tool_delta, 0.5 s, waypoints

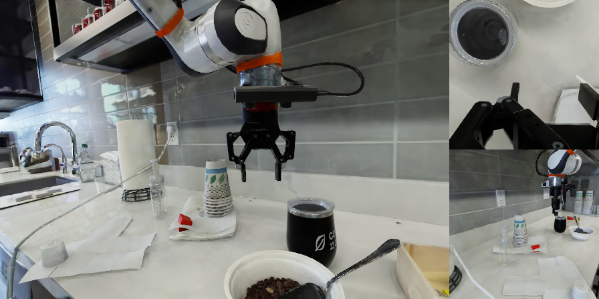R 70 107 454, -3 100 -2, -100 -3 -4, 65. Camera 268, -1 9 100, 100 6 0

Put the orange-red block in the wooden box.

R424614535502496594501
